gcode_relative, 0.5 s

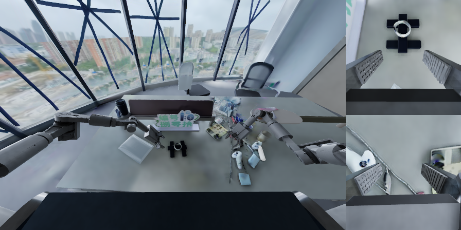R 507 -498 71, -8 21 -97, 93 38 1, 78. L 475 71 116, 4 -51 -86, -100 -6 -1, 78. Base. Camera 58 -2 811, 73 0 -68, 0 -100 0

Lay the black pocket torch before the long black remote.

T1 G91 G1 X-17.5 Y-60.0 Z10.0 A-1.0 B0.0 C2.8 S80.6
T2 G91 G1 X0.0 Y0.0 Z0.0 A0.0 B0.0 C0.0 S80.2
